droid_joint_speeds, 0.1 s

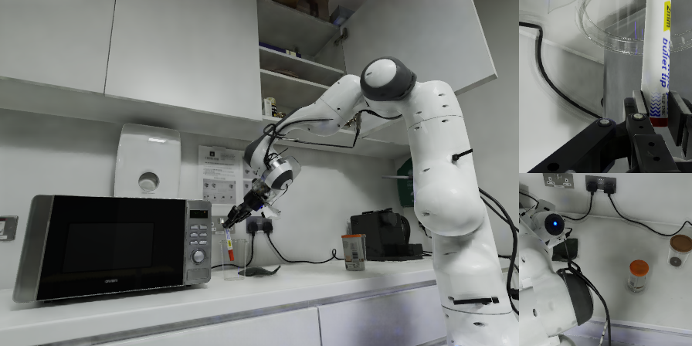R joints 22 -2 8 -126 75 165 -83, 585 327 185, 53 59 -61, -73 68 2, 20. Camera -341 606 125, 88 -40 26, -40 -91 -4

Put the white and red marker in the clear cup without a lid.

[0.01, 0.06, 0.00, -0.02, 0.33, 0.02, -0.33, 1.00]
